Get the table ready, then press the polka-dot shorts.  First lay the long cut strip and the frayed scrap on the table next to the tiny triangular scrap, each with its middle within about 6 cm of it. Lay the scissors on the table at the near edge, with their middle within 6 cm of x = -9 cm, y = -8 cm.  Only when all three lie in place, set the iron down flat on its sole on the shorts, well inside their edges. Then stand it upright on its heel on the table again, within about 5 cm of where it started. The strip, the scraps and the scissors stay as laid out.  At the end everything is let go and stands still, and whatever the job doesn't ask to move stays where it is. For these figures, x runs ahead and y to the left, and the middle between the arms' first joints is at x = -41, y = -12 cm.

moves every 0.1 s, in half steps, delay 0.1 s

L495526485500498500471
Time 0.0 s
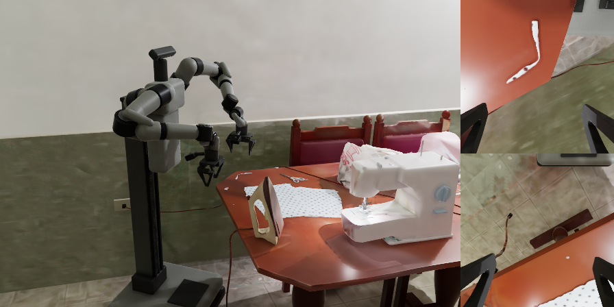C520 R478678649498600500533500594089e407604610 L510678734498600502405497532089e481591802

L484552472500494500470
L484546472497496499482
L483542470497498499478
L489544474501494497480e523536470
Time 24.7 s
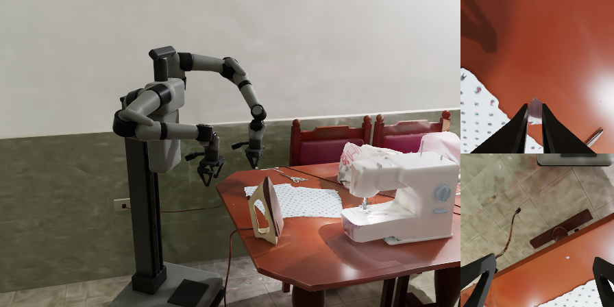C520 R478678649498600500533500594089e407604610 L527690716499600499532501595013e495580769

L536504530502458495500
L536504530502460495500
L536502530503460497500
L535502528503458497500
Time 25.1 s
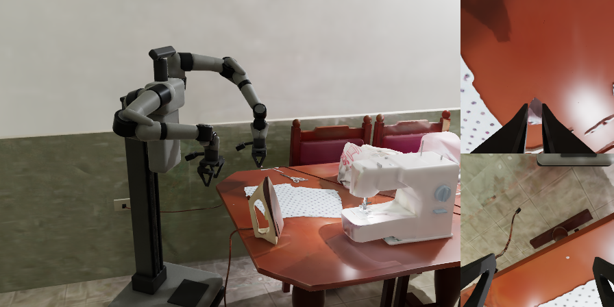C520 R478678649498600500533500594089e407604610 L532690720502600499508501600013e494580772

L536504530502458495500
L534504530503460497500
L530504532504460499500
L532504531505460496500
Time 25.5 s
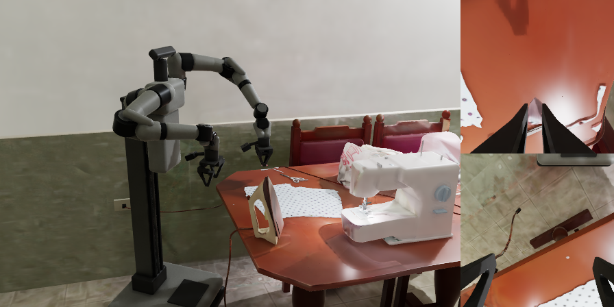C520 R478678649498600500533500594089e407604610 L539690725504600499477502597013e493581775

L533506533505460496500
L530506532506460498500e499514515
L530504532504458499500e501514515
L527506535504458499500
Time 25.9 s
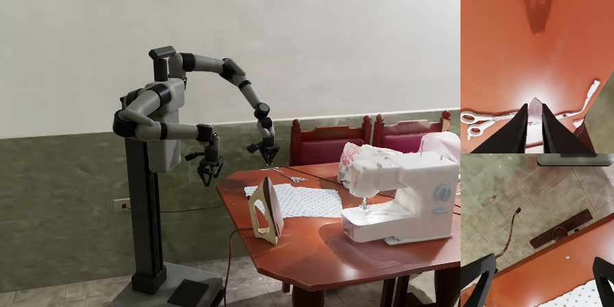C520 R478678649498600500533500594089e407604610 L546690729506600502451502587013e493582777

L522510532504460501500
L525508529504460501500
L528506532506460498500
L532510537506460498500
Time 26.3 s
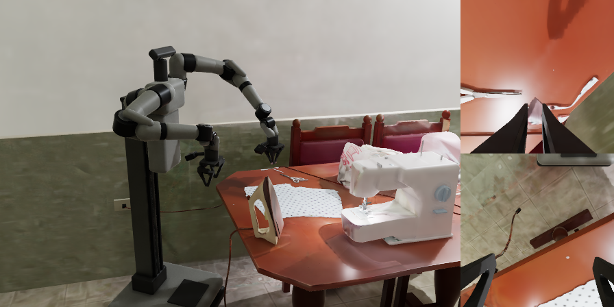C520 R478678649498600500533500594089e407604610 L551690734506600504428502570013e494584778

L535514539506460500500
L540526547506472500500
L536534540505486502500
L528536537503492503500
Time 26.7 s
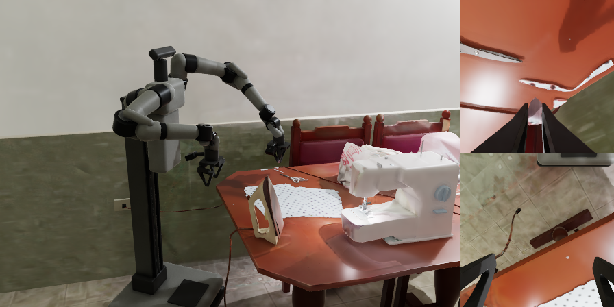C520 R478678649498600500533500594089e407604610 L559693743507599508414502551013e495588777

L520528527503494503500
L512530517
L507532508
L502532506
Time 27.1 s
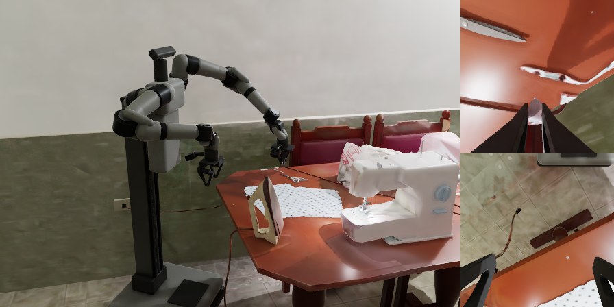C520 R478678649498600500533500594089e407604610 L563698748506599508412501547013e497593776

L501524504
L503518503
L505514502
L505514502
